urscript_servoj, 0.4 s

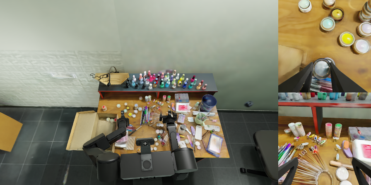R joints 4 5 -1 -104 -5 0 32, 447 -225 124, 93 1 -37, 1 -100 -1, 99. L joints 30 -30 -67 99 45 61 -46, 439 160 48, 59 2 -81, 1 -100 -2, 32. Camera -109 28 1403, 52 -2 -85, -6 -100 -2
servoj([0.0650, 0.0803, -0.0132, -1.8206, -0.0882, -0.0007, 0.5594]) # right
rq_move(2) # right
servoj([0.5166, -0.5214, -1.1737, 1.7334, 0.7795, 1.0657, -0.8107]) # left
rq_move(175) # left

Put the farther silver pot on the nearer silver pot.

servoj([0.5132, -0.5007, -1.1649, 1.7190, 0.7890, 1.0527, -0.7924]) # left
rq_move(208) # left
